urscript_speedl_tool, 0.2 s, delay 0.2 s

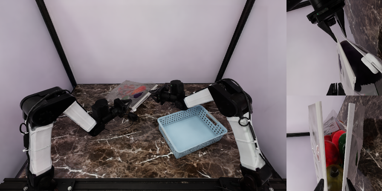R 45 550 674, -80 24 55, 20 97 -14, 29. L -81 522 571, 66 4 75, -19 97 11, 0. Camera 658, -1 64 77, 100 1 0

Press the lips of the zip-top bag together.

speedl(in_tool([-0.001, -0.006, -0.001, 0.02, 0.00, 0.03]), a=5) # right
rq_move(208) # right
speedl(in_tool([0.015, 0.033, -0.081, -0.16, 0.03, 0.00]), a=5) # left
rq_move(255) # left
